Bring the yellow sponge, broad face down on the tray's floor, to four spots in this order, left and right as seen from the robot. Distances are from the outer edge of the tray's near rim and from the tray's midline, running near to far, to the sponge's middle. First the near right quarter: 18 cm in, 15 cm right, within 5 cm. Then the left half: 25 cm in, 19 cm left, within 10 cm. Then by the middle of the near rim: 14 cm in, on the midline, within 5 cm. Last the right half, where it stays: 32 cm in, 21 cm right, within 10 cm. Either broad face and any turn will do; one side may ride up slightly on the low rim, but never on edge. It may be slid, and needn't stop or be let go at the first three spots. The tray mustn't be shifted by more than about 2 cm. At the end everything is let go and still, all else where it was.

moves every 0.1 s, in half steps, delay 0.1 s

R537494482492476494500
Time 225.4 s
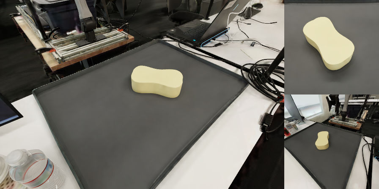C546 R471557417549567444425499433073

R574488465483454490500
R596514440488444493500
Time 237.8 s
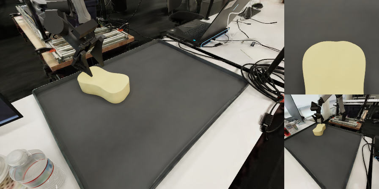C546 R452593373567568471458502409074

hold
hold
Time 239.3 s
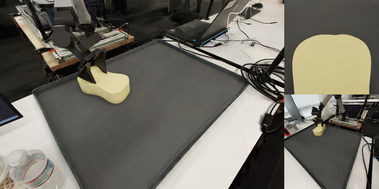C546 R454604371568567470458502409073

R513542511503500503489
R510544514505500503489
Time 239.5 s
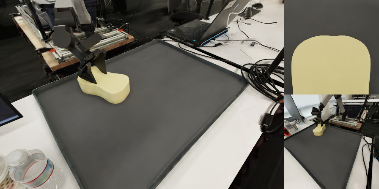C546 R455604371568566469458501409067

R510540514505500503489
R507538511505502505489
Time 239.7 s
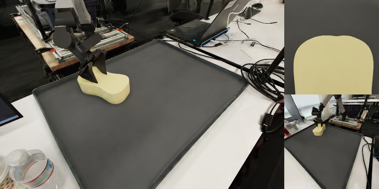C546 R455604371568566470458501409061

R507530511503502505495
R504524509503502505489
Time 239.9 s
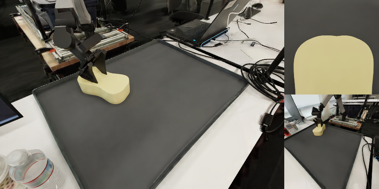C546 R455604371569566470458501409060

R504524509503502505495
R504524509503502505495
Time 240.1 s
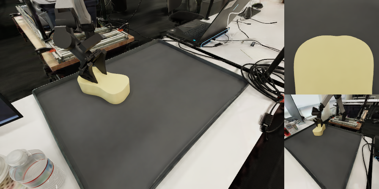C546 R455604371569566470458501409059

R504524509503502505495
R504524509503502505505
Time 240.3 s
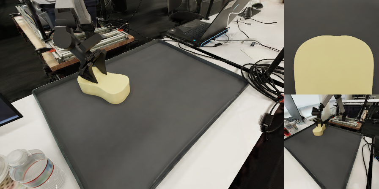C546 R455604371569566470458501409059

R504524509503502505500
R509498510505502505500
R513472511505504503500
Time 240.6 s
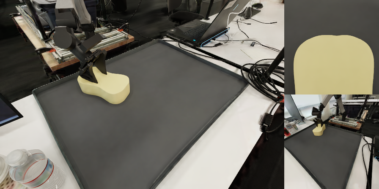C546 R455604371568567469458501409060

R536464520502500501500
R558458526500494500500
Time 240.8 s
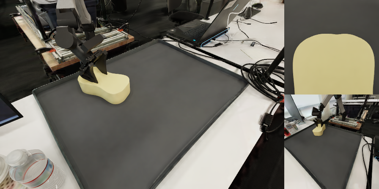C546 R456605371567568469457500409060

R591462551501484498500
R617470571503476495500
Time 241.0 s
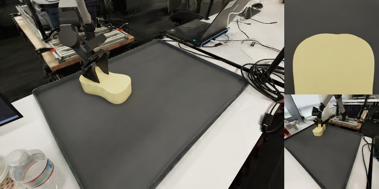C546 R459604372565569468458499409060

R629478587505472495500
R626484596507472496500
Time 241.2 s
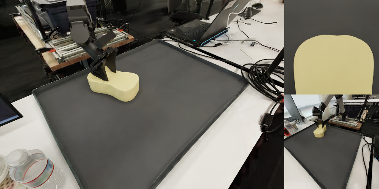C546 R468603375567569472464497407060

R614488599511474495500
R608490600514474497500
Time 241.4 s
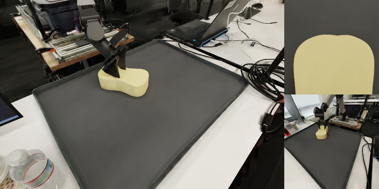C546 R479603381569569477471497404059

R609490602514474498500
R609492604514474498500
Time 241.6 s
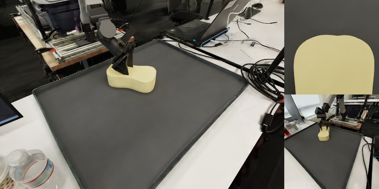C546 R487603386570569481477497403059

R611492602515474500500
R611492596515474500500
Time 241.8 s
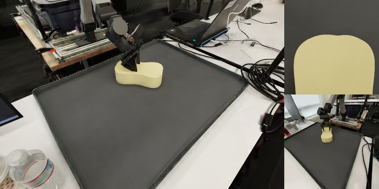C546 R496603393571569486484497401059

R613494587514476498500
R608496584513476501500
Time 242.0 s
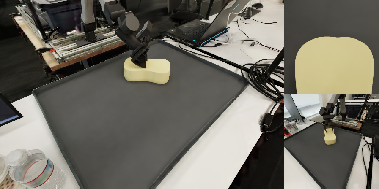C546 R506602399572568492492497400059

R597498574511480501500
R591496566508484500500
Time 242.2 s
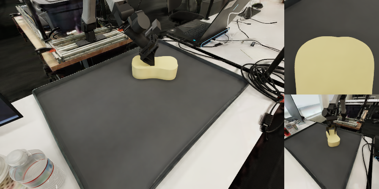C546 R516603405573568497498497400059

R566502557511486501500
R543506549511488501500
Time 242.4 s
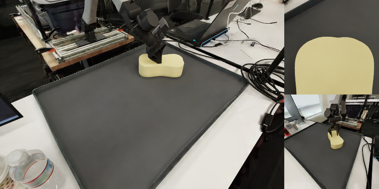C546 R524603409573568500503497400059

R519504534511492501500
R506504525511496503500
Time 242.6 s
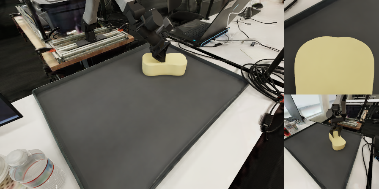C546 R527603411574568501505497400059

R504502524511496503500
R504502524511496503500
